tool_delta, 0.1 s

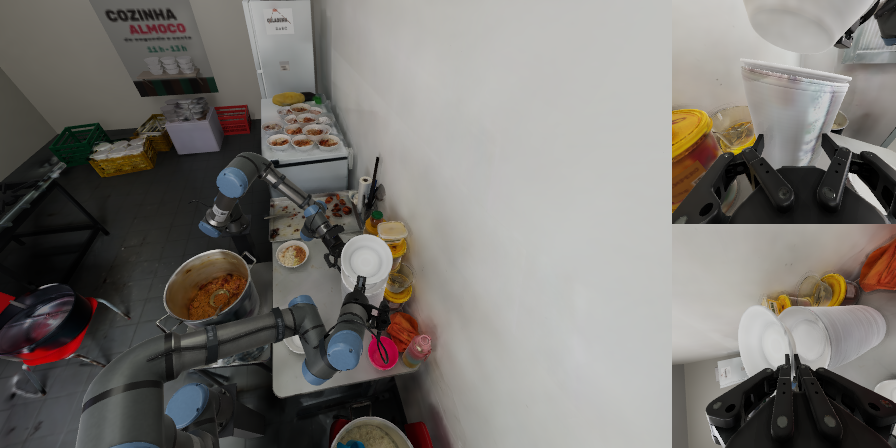R 87 746 427, 23 47 85, -13 88 -45, 8. L 64 887 572, 56 32 -76, -80 -1 -59, 87. Camera 1149, 0 73 68, 100 0 0

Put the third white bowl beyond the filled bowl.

R447496501498498499501 L500500500500500500499
